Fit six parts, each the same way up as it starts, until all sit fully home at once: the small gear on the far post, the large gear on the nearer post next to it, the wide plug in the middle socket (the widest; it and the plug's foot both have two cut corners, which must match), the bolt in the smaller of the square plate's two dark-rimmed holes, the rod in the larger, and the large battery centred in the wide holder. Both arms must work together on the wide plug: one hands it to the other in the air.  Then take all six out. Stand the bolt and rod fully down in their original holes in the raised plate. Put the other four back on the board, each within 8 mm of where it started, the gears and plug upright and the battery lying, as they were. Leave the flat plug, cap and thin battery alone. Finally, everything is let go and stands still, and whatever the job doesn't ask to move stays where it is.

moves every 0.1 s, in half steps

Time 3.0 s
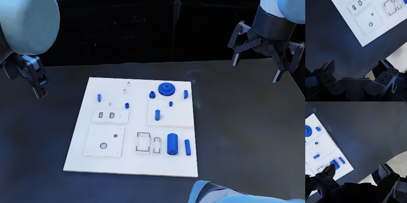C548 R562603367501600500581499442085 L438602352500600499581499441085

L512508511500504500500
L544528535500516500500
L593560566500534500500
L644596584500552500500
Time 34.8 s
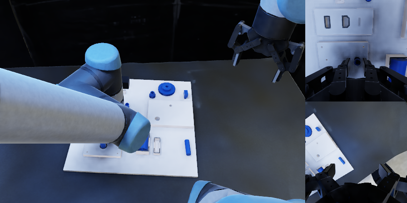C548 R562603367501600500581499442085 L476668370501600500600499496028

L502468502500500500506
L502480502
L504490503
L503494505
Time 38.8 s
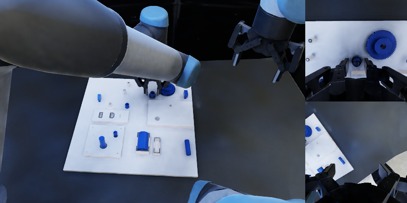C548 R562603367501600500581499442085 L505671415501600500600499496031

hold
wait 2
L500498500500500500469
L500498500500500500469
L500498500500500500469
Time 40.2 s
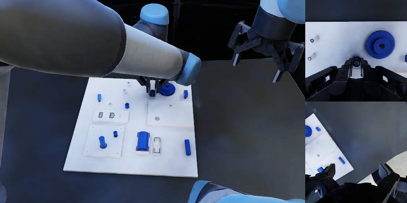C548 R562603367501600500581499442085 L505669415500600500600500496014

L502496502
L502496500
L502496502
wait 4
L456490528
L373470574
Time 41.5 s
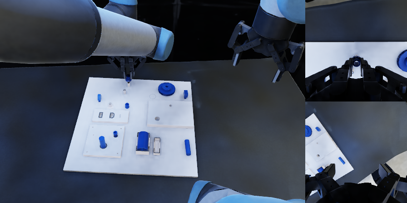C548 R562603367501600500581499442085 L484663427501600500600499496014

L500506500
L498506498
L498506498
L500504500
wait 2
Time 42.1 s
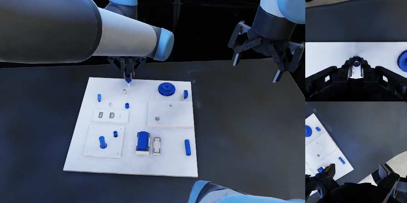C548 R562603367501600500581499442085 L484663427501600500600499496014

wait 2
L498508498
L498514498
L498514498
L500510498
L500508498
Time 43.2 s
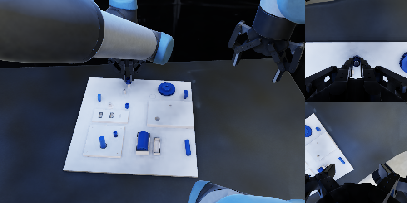C548 R562603367501600500581499442085 L484666427501600500600499496014

L500506500
L498510498
L498514498
L498514498
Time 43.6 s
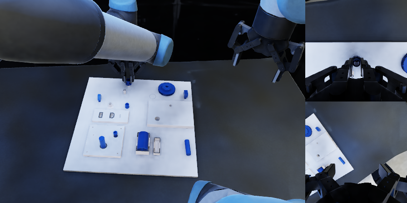C548 R562603367501600500581499442085 L484668427501600500600499496014

L500512500
L500512500
L500514500
L500510500
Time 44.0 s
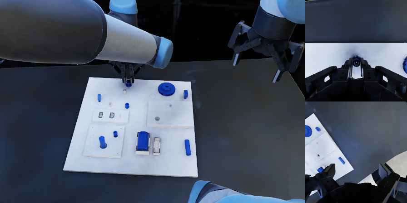C548 R562603367501600500581499442085 L484670427501600500600499496014

L498508498
L498506498
L500504500500500500514
L500502500500500500514
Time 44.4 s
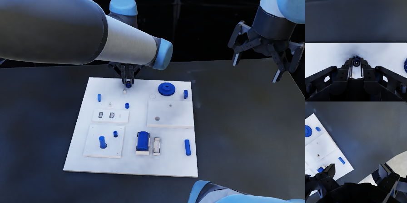C548 R562603367501600500581499442085 L484670427501600500600499496017

L500500500500500500514
L500498500500500500508
L500488500
L500478500
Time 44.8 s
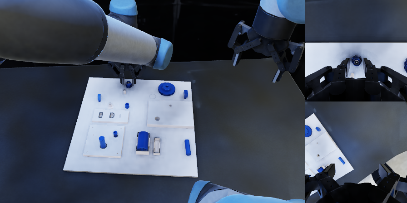C548 R562603367501600500581499442085 L484670427500600499600500496027

L500476502500500500521
L502480502502500500521
L502486502502500500521
L502490502502500498509
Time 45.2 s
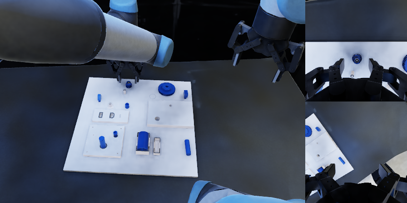C548 R562603367501600500581499442085 L484668427500600499600500496048

L502492502
L502492502
L500492502
L500494502
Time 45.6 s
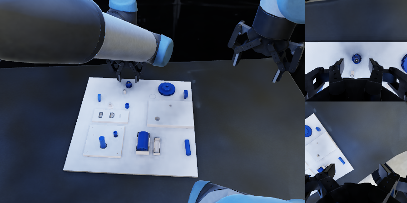C548 R562603367501600500581499442085 L484668427501600500600499496048

hold
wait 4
L543500498
L638500491
L725502476
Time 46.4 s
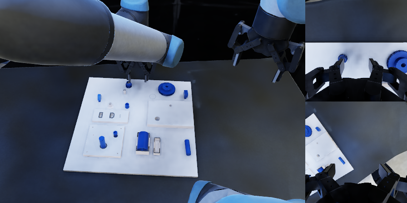C548 R562603367501600500581499442085 L498666426501600501600499496048

L710504469
L613508476
L531508490
L501510496
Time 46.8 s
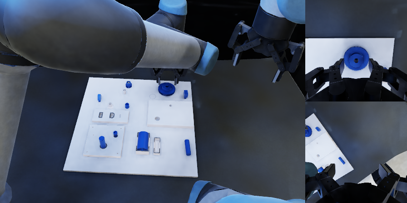C548 R562603367501600500581499442085 L519666423501600501600499496048

L500510498
L500510498
L500510498
L498506498
L498504498
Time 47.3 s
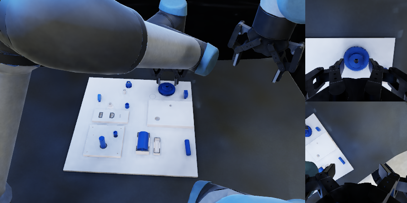C548 R562603367501600500581499442085 L518667423501600500600499496048

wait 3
L500510500
L500524500
L500528500
L500518498
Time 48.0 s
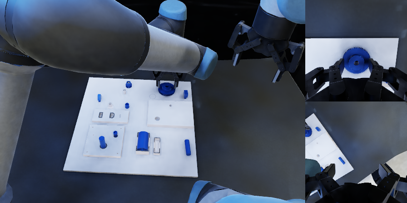C548 R562603367501600500581499442085 L518670423501600500600499496048

L500506500
hold
hold
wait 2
L500500500500500502460
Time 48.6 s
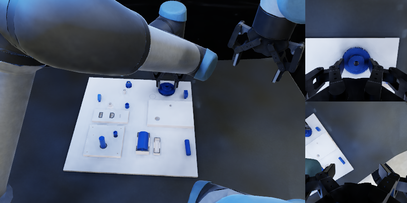C548 R562603367501600500581499442085 L518671423501600500600499496048

L500498500500500502460
L500498500500500500460
L502498500500500500466
L502498502500500500469
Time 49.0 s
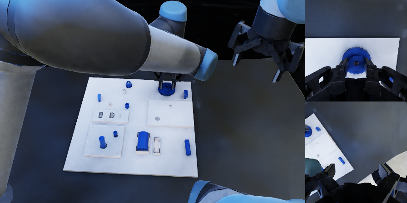C548 R562603367501600500581499442085 L519671423500600500600500496031

L502496502500500500469
L500490500500500500469
L500484500
L500484502
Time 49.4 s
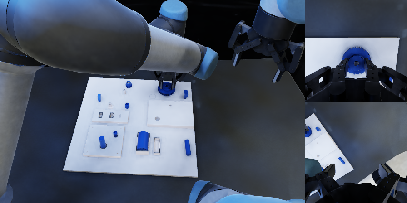C548 R562603367501600500581499442085 L518670422500600499600500496031

L502488502
L502490502
L502492502
L502492502
L502492502
L502492500
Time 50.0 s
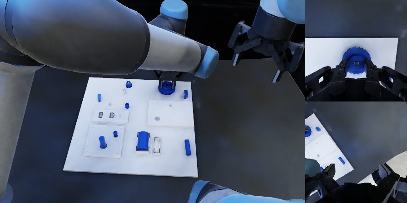C548 R562603367501600500581499442085 L519669423500600500600500496031

L502494500
hold
hold
hold
L451492498
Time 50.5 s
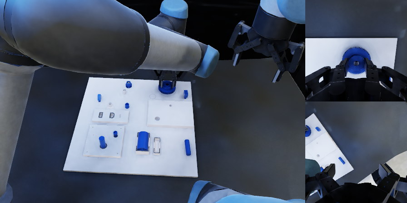C548 R562603367501600500581499442085 L518669423500600500600500496031

L345474489
L253462469
L273466460
L379484474
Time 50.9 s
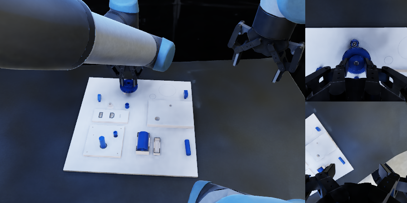C548 R562603367501600500581499442085 L483663418500600500600500496031

L467496491
hold
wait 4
L498512498500498498490
L498522498501494496490
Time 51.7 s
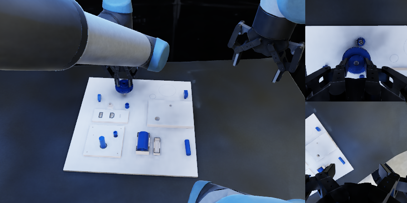C548 R562603367501600500581499442085 L481663417501600500600499497031

L498522498500494498490
L498516498
L498510498
L500512498
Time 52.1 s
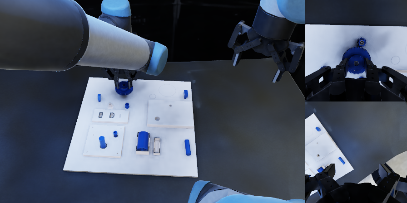C548 R562603367501600500581499442085 L481665417501600501600499499031

L500512498
L500512498
L500512498
L500512498
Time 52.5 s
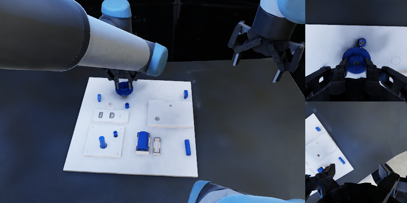C548 R562603367501600500581499442085 L481666417501600501600499499031

L498516498
L498518498
L500518498
L500514498
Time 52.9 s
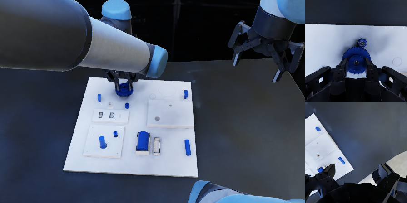C548 R562603367501600500581499442085 L481668417501600501600499499031

L498514498
L498514498
L498516498
L500518498
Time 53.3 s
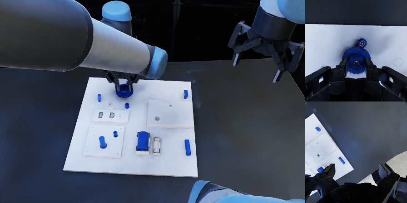C548 R562603367501600500581499442085 L481669417501600501600499499031

L501518496
L498516498
L498510498498500500515
L498508498498500500515
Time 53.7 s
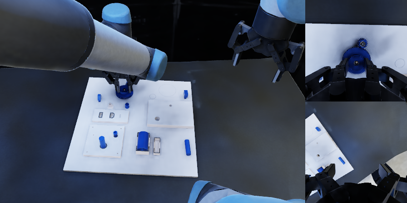C548 R562603367501600500581499442085 L481670417502600501600498499033

L500504498498500500515
L500502498500500502511
L500490500
L500478500
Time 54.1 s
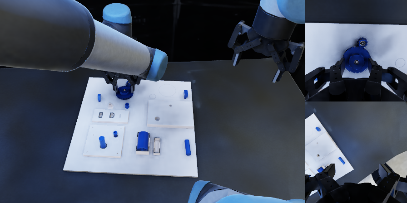C548 R562603367501600500581499442085 L481670417501600500600499499045

L500474500
L500480500
L502486500
L502488502500500498483
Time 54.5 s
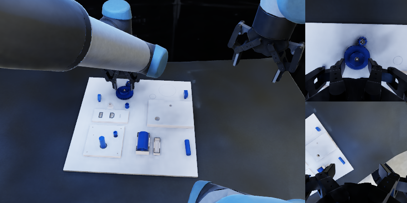C548 R562603367501600500581499442085 L480667417501600500600499499045

L502486502500500498483
L502490502500500498483
L502492502
L502494502
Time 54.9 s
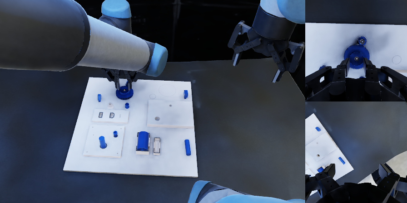C548 R562603367501600500581499442085 L480666417501600500600499499028

L502494502
L502494502
L500496502
hold
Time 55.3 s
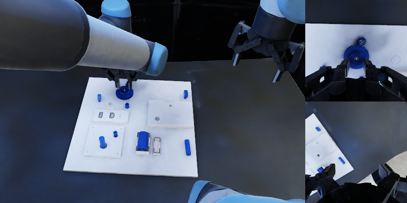C548 R562603367501600500581499442085 L481666417502600500600498499028

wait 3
R499502504
R500510512502498498500
R501520527504494499500
R500532541509490498500
R497542555511486498500
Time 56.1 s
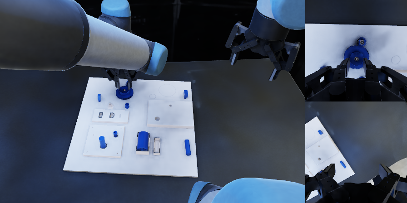C548 R562606372502600504583501445085 L481666417502600500600498499028

R494552562513484496500
R490560569513482496500
R486566571513480496500
R480572571515478497500
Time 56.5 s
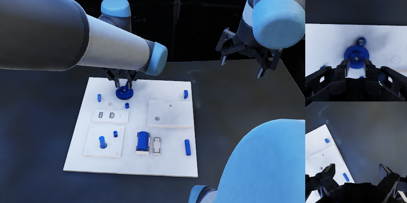C548 R561617385504599513589503455085 L480666417502600500600498499028

R474578568517478495500
R469580565519476496500
R465580560520476494500
R461578551520474494500
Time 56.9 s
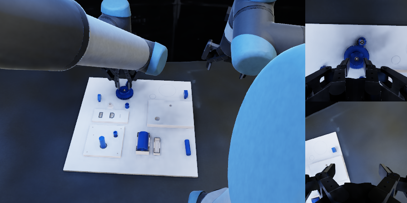C548 R556631397504596527595505469085 L480666417502600500600498499028

R457578542520474494500
R454574534519474496500
R454568525519476496500
R454562515518478493500
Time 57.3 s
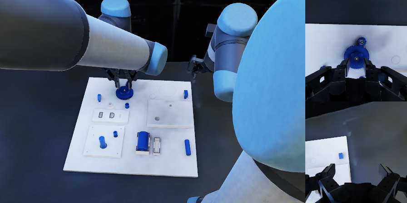C548 R548643404502592540599504485085 L480666417502600500600498499028

R454556507518478493500
R457550502515480495500
R460542496515480497500
R465536493513484496500
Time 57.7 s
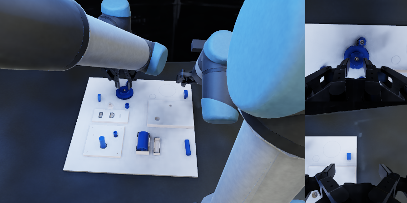C548 R540651404500587549600502498085 L480666417502600500600498499028

R467530489511486496500
R474524489509488496500
R482518490507490497500
R489512494504494499500
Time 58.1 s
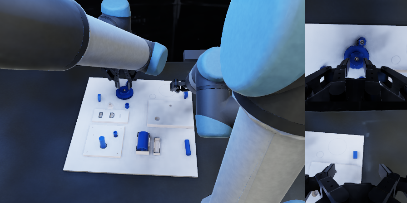C548 R536655403498584554600500504085 L480666417502600500600498499028

R495506497
R496504497
R497504495
R496502497
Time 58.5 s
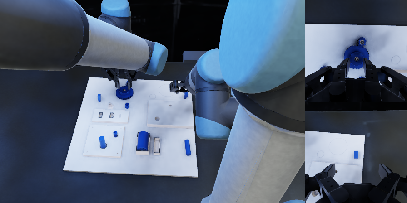C548 R536655403497584555600500505085 L480666417502600500600498499028

R498502498
hold
hold
R500502500500500500460
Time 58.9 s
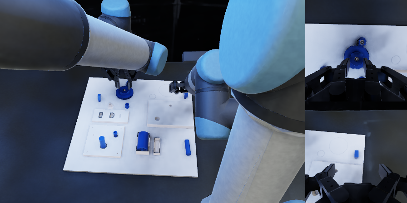C548 R536655403497584555600500505085 L480666417502600500600498499028

R500504502500500500460
R500506502500500500460
R499506504500500500460
R500502502500500500473
